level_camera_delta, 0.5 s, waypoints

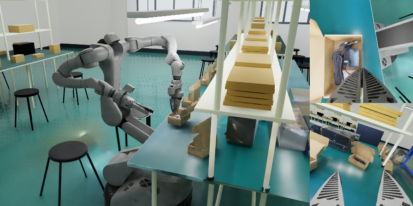R -32 612 1515, 88 36 -31, -21 -30 -93, 119. L 141 741 1836, -5 99 -10, -86 1 50, 2. Camera 814, 0 34 94, 100 0 0

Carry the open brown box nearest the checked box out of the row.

L444506366501470501498
